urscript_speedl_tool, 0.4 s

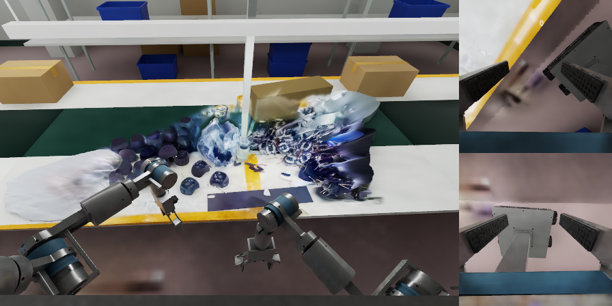R 98 877 278, 0 100 -1, 100 0 7, 93. L -244 869 458, 1 100 0, 69 0 -72, 92. Base. Camera 933, 0 70 71, 100 0 0

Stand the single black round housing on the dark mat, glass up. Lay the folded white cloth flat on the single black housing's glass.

speedl(in_tool([0.000, 0.000, 0.000, 0.00, 0.00, 0.00]), a=5) # right
rq_move(2) # right
speedl(in_tool([0.000, 0.000, 0.000, 0.00, 0.00, 0.00]), a=5) # left
rq_move(3) # left
set_base([0.045, -0.014, 0.006])
